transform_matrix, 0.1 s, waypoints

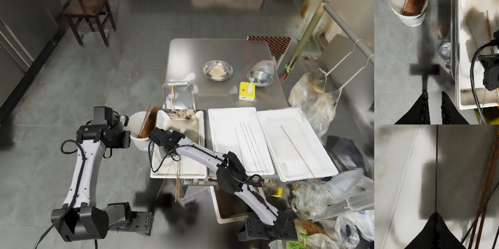R 325 147 43, 34 11 -93, 33 -94 1, 2. L 281 315 215, 40 -14 -90, -2 -99 15, 18. Camera -105 41 951, 55 3 -84, 5 -100 0
right matrix: 0.882 0.328 0.339 0.325 0.308 -0.945 0.111 0.147 0.356 0.007 -0.934 0.043; gripper: 0.002
left matrix: 0.915 -0.019 0.402 0.281 0.042 -0.989 -0.142 0.315 0.401 0.147 -0.904 0.215; gripper: 0.018

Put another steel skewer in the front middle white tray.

right matrix: 0.841 0.321 0.436 0.325 0.289 -0.947 0.139 0.147 0.458 0.010 -0.889 0.094; gripper: 0.000
left matrix: 0.913 -0.016 0.407 0.281 0.045 -0.989 -0.140 0.315 0.405 0.146 -0.903 0.215; gripper: 0.017
